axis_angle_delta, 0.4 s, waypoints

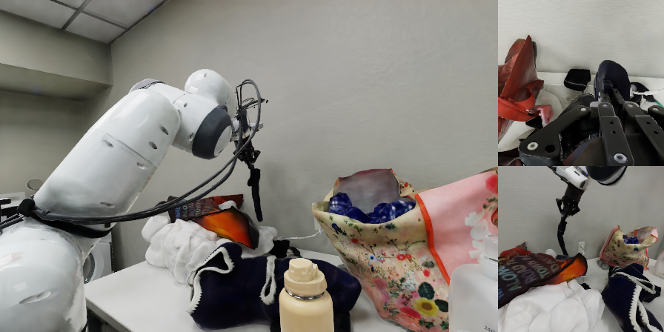R 811 242 417, 59 19 -78, 11 -98 -15, 9. Camera -74 -425 437, 79 61 -2, 61 -79 -6

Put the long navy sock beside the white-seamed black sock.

position: 3.0 14.1 0.5; rotation: 0.38 -0.81 0.44 15.2; gripper: 0.0
